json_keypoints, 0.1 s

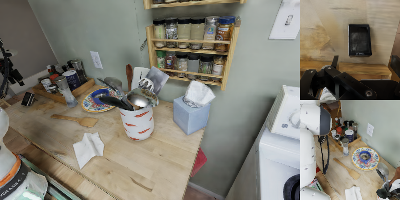R 325 585 144, 0 0 -100, -9 100 0, 88. Camera 36 -538 530, 68 43 -59, 47 -88 -9
{"arm": {"points": [324.7, 585.5, 263.8, 329.3, 531.3, 143.9, 320.1, 639.2, 143.7]}}

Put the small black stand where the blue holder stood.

{"done": true}
